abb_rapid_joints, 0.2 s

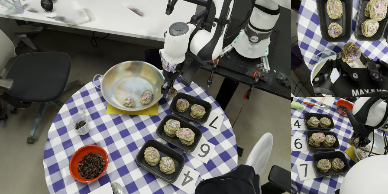R joints -42 28 8 -135 -14 166 70, 434 -265 155, 4 -1 -100, 100 -1 4, 59. Camera 1042 -60 958, -53 -28 -80, -47 88 0
MoveAbsJ [-41.9,28.1,7.9,-135.2,-13.9,165.6,69.5], vmax, fine, tool0;
g_MoveTo 58.9;

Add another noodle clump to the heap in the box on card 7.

MoveAbsJ [-38.9,25.3,7.2,-141.8,-14.7,170.9,72.1], vmax, fine, tool0;
g_MoveTo 20.0;
